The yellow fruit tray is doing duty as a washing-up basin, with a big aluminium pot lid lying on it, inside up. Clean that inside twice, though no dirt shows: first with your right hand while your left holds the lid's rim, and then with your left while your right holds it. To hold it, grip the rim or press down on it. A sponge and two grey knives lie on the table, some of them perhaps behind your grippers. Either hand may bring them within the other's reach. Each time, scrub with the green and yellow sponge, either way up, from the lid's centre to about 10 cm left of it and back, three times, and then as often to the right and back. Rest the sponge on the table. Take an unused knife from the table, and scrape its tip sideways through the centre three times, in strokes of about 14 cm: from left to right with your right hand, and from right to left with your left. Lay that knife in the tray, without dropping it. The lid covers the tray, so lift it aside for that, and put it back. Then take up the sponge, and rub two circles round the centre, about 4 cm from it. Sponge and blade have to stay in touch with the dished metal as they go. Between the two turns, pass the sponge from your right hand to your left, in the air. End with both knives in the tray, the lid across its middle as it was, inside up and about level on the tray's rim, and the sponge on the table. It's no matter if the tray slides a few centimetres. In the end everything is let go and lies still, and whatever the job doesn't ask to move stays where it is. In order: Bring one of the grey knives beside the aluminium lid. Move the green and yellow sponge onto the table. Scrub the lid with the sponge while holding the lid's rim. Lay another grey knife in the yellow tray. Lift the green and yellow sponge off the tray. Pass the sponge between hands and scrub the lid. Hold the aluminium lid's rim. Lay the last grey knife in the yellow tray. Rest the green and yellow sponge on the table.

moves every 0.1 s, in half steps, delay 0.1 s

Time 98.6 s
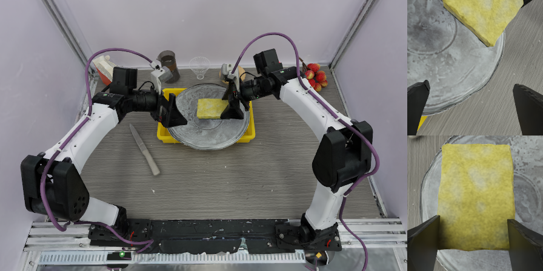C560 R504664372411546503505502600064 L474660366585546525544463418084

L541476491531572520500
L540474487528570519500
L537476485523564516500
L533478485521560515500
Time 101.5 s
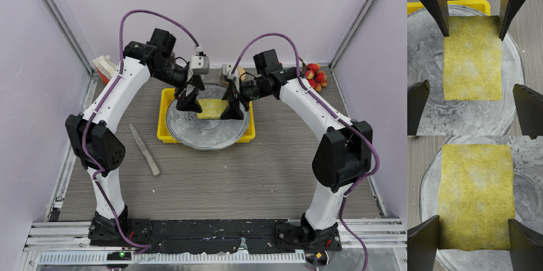C560 R504664372411546504505502600066 L494655371584554493493498400084

L508532512509496502500
L496532516511496501500
L491526513511496501500
L488524508509496502500
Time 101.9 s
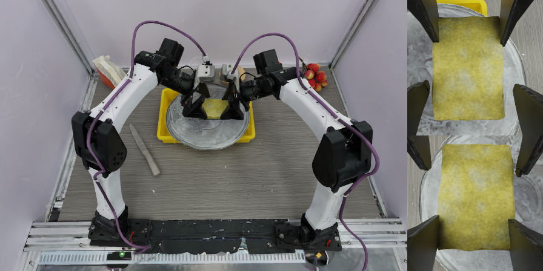C560 R504664372411546504505502600066 L495662371583555492493496400084

L488516503507496502500
L488508501507496504500
L491494505509496502500
L491488505511496501500
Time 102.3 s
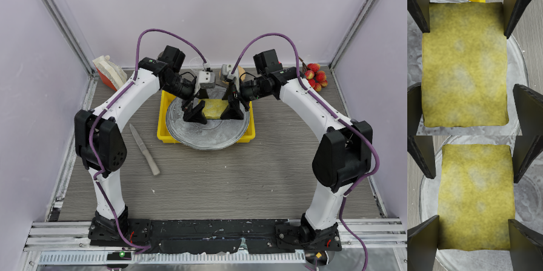C560 R504664372411546504505502600066 L495667370583555491493493400084

L489484505511496501500
L489484505511496501500
L489482505511496501500
L489482505511496501500
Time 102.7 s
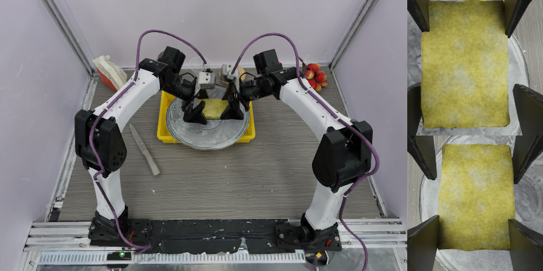C560 R504664372411546504505502600066 L495667370583555491493495400084

L491482505509496502500
L491488507507496502500
L493500506
L495508505
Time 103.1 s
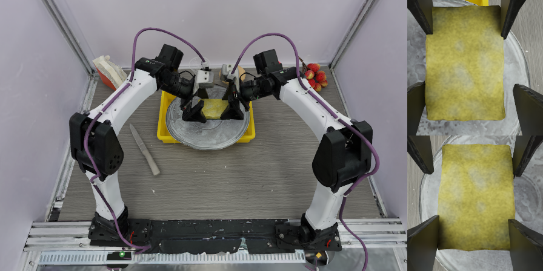C560 R504664372411546504505502600066 L494664371583556495494499400084

L497510503
L501508502
L502506499
L502506499
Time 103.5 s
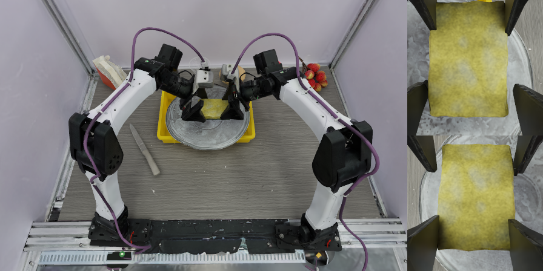C560 R504664372411546504505502600066 L493665371583556495495499400084

L502506499
L502506499
L502506499
L502504499
L502506499
L502504499
L502504499
L502504499
L502504499
L502504499
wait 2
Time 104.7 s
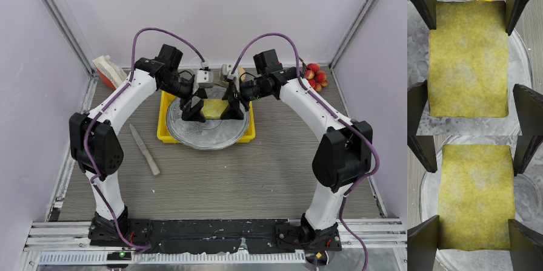C560 R504664372411546504505502600066 L493665371582556495495498400084

hold
hold
hold
L500498500500500500460
L500498500500500500460
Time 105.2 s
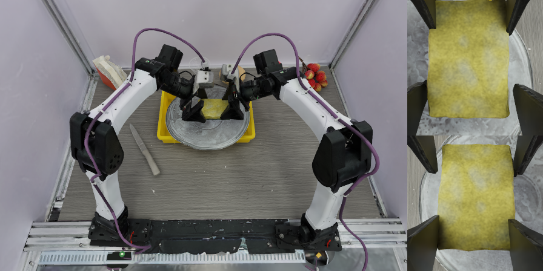C560 R504664372411546503505502600066 L493665371582556495495498400073

L500498500500500500460
L499498498500502500460
L499498498500502500460
L499498498500500500460
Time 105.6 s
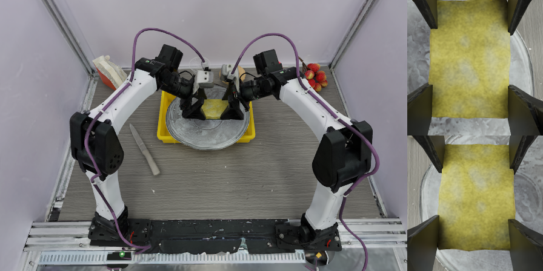C560 R504664372411546503505502600066 L493665372582556495495498400064

R501500502500500500520
R501500502500500500520
R501500502500500500519
hold
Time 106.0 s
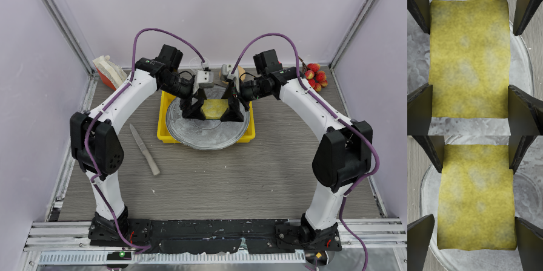C560 R504664372411546503505502600084 L493666371582557495495498400064

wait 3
R521494492498498501500
R539490485496496501500
R568476485495500504482
R590458487494506510482
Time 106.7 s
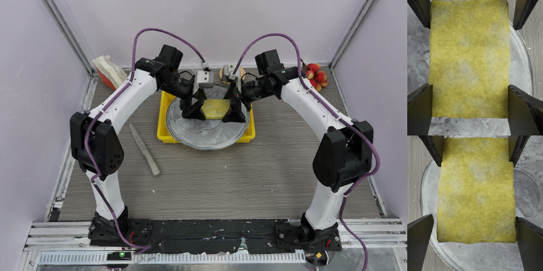C560 R508665372412548503506504600080 L493666371582557495495498400064

R570444491487528529487
R551438498479552543500 L496500499
R538454487468566548500 L486506502497498505490
R520460484463570552500 L485506506500496506490
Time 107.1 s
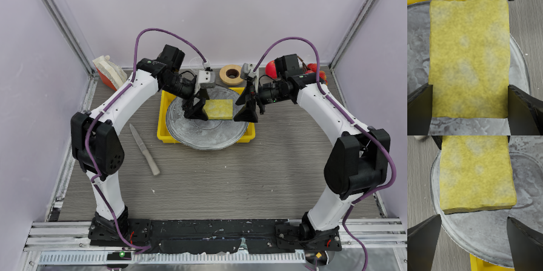C560 R519663368409537516524518595067 L494665370583555494494497400064

R499468482464564556500 L497500519504484501490
R495480481463564554500 L509494533510472497490
R498486486463568552500 L511494539509454495490
R503486487463572552500 L511486539510442493490
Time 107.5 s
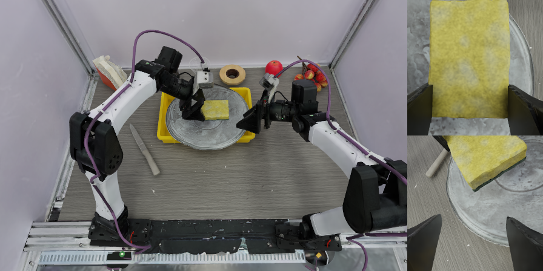C560 R520666360411524538545547576067 L492669373581559501505495400064

R503488487462572550500 L510476537512436490490
R506490486462574550500 L514472536514436490490
R511496489462576550500 L516476535514436490490
R516504489462578550500 L512482536512434490490
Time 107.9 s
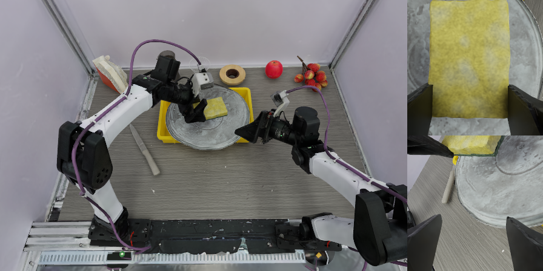C560 R520671353425519563553573542067 L490671374574561527537496407064

R520506488462580550500 L510488535512434490490
R524506489464582550500 L508486535512432490490
R523500487465580551500 L506482536514432490490
R523500487467578553500 L505480534516432489490
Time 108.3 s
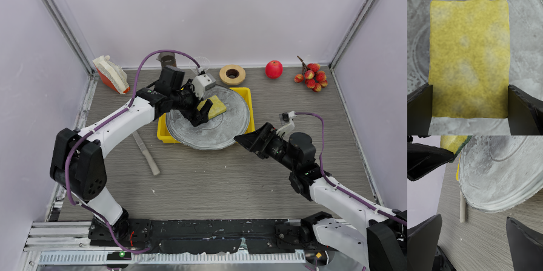C560 R520673346443519580544589510067 L490675376561563547562498422065

R506504492471564560500 L503480532516432489490
R493514498475550565500 L502480531516432489490
R486540510479538560500 L501478533518432489490
R483546521486530554500 L500478531517430487490
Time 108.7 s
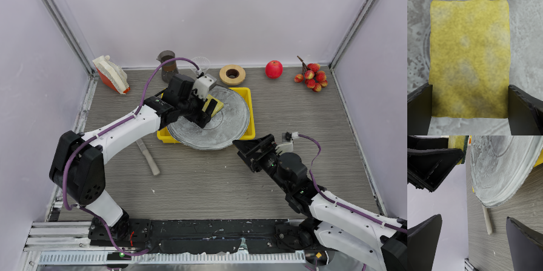C560 R517679342453522585526596490067 L490677377546564562580501440065

R489548522490522538500 L502482529515434487490
R492536517493516527500 L505490524514436490490
R496494514504512522500 L512494521512452490490
R497472511511510518500 L519496522512464490490
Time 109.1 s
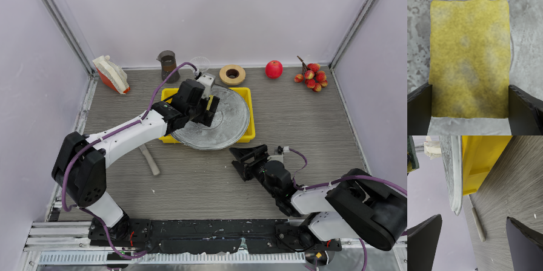C560 R515694344457529585516596475067 L489678378527562574593503464066

R500468508512508513500 L519488522512476490490
R504476507511508509500 L519478522512484490490
R505486505505506505500 L520472521512490490490
R505492503505506503500 L522474519512492490490
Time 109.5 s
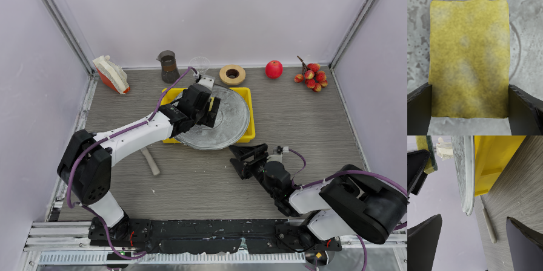C560 R515691344457525587512597478067 L489678378522561576595503470066

R505494503502504501500 L521480517510494491490
R502496501 L520484513508496492490
L520484513508498492490
L516482512508498492490
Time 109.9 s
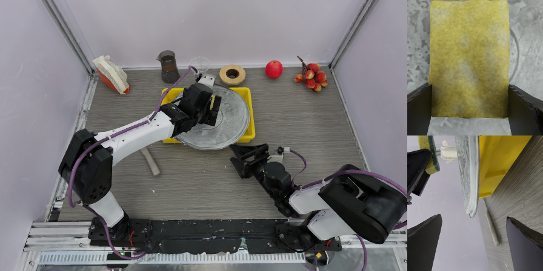C560 R515690345458523588510597479067 L490678379522560577596502471066

L511484511507498494490
L507488509505498496490
L503496503
hold
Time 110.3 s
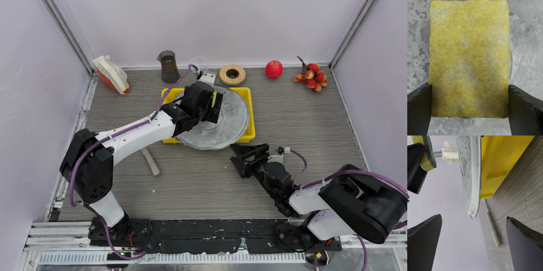C560 R515690345459523588510597480067 L492675381522557579596500473066

L498504499
L497506497
L497506497
L497506497
L497506497
L497506497
L497506497
L497506497
L497506497
L497506497
L497506497
L497506497
L497506497
R494498508502500501500 L498506499
R490492515507498502500 L498506499
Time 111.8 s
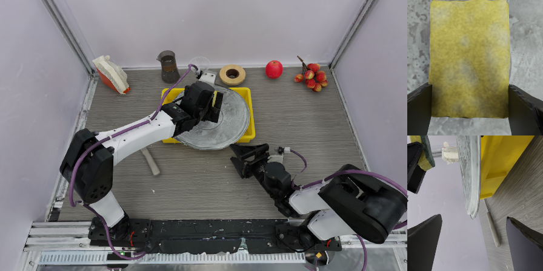C560 R515690345459523588511597479067 L492675381522556580596500473066

R481488530509498504500 L498504499
R473472545515498508500 L498504499
R468462555519498509500 L498504499
R470458562522500511500 L498504499
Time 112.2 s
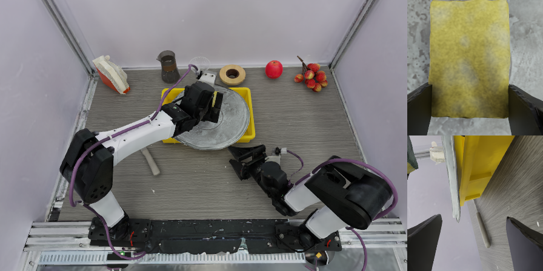C560 R513695347458527587513596476067 L492675381522556579596500473066

R474466561521500509500
R476472561521502507500
R480472553518502505500
R484468546518502505500
